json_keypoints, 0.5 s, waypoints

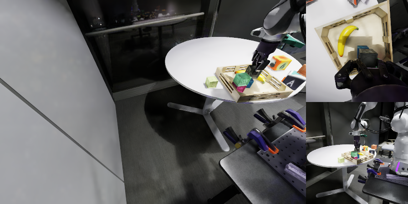R 459 -206 115, -2 2 -100, -76 64 3, 48. Camera 139 544 543, 65 -24 -72, -43 -90 -8
{"arm": {"points": [461.7, -207.3, 235.0, 485.2, -227.5, 114.1, 433.0, -183.5, 116.0]}}

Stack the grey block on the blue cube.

{"arm": {"points": [465.7, -209.4, 218.4, 475.9, -218.0, 98.3, 453.6, -199.9, 98.5]}}
